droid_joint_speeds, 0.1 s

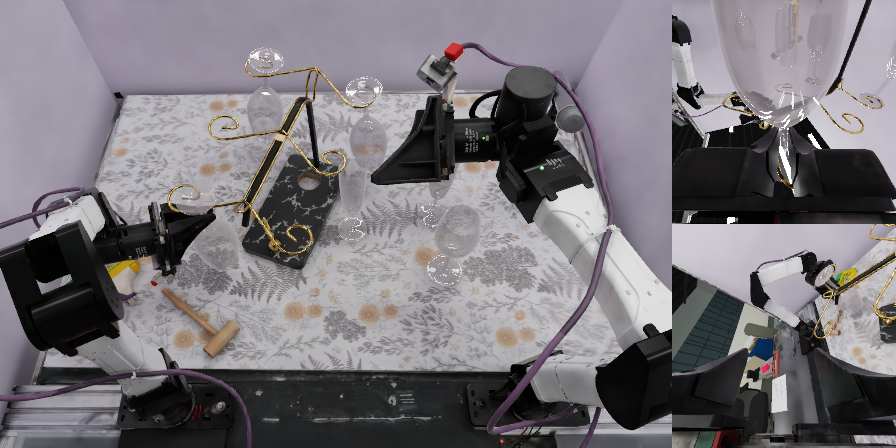R joints 19 73 70 -1 -71 51, 218 -46 401, -1 100 -4, 60 -3 -80, 91. L joints 25 94 55 -76 77 -64, 270 238 216, 32 -93 -20, 95 32 1, 11. Camera -190 3 940, 52 2 -85, 0 -100 -2

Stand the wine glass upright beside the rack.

[0.00, 0.00, 0.00, 0.00, 0.00, 0.00, 0.00, -0.23, 0.19, 0.24, 0.09, 0.02, -0.13, 1.00]
